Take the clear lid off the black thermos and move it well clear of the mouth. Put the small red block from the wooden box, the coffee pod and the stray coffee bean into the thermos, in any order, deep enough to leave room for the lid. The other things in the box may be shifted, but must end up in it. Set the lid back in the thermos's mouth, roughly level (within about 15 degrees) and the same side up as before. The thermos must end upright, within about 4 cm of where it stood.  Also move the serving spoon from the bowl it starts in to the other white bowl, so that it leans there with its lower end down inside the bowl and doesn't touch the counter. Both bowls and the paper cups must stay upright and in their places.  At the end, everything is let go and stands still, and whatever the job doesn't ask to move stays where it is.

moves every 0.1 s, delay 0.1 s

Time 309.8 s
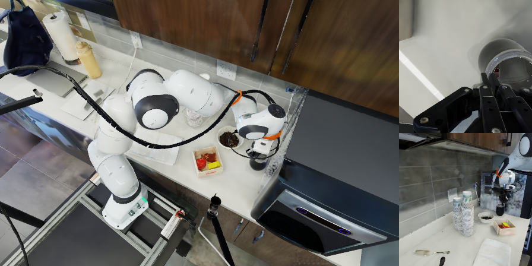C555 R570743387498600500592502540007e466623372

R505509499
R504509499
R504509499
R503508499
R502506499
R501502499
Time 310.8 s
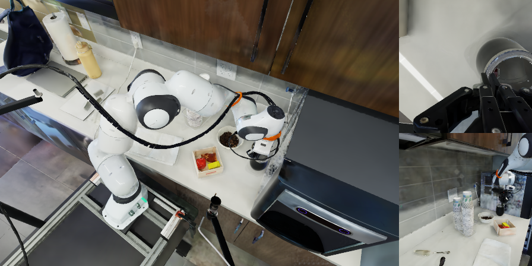C555 R571745387500600500591500541007e466624373

R499502499
R499502499
R499502499
R499502499
R499502499
R499502499499500500519
R499503499499500500519
R499489499499500500518
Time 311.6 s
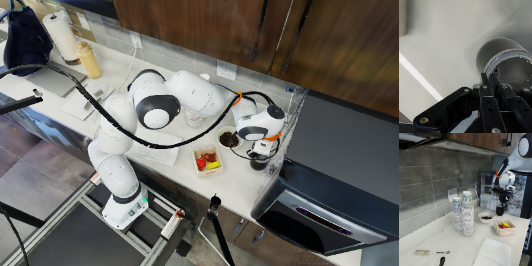C555 R571745387500600500591500541016e466624373

R498476499500500501509
R498454500
R498433500
R497437499
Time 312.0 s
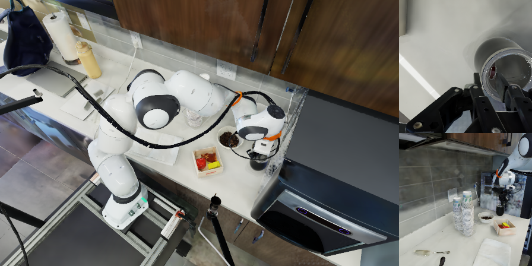C555 R572741387500600501591499542026e465623372

R495449498
R493468498498501501540
R493481497497501502540
R493487497497501502540
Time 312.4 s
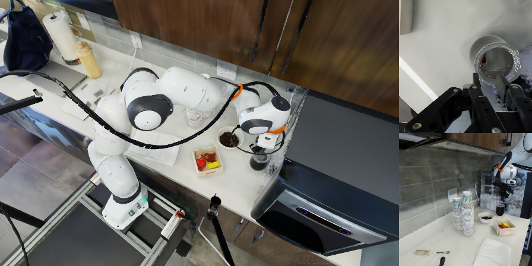C555 R573731387501600503591498542032e462620369

R493487497497501502540
R494487497497501502540
R495487499498502501533
R497488500499502501525
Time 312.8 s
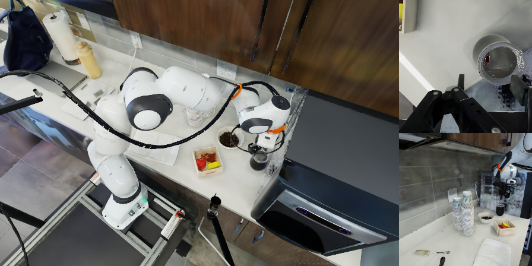C555 R571730387500600501590500543067e462620369

R498492500499501500516
R500496499500501500507
hold
R500502500
